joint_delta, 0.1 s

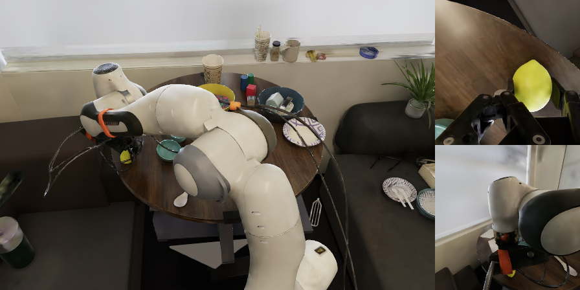R joints 37 25 2 -93 -1 118 74, 526 421 26, 0 0 -100, 56 83 0, 46. Camera -306 171 897, 70 -4 -71, -6 -100 0

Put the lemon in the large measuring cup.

R500504500506500498500461
